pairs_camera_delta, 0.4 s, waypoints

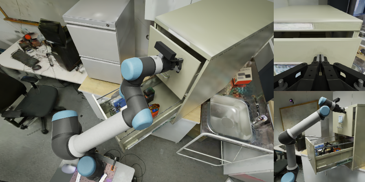R 199 -142 639, 78 -23 58, 55 68 -48, 1. Camera 1150, 0 -57 -82

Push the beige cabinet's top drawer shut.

position x=+14 y=-7 z=+5 rotation rx=+0.0 ry=-0.1 rz=+0.0 grip=-1
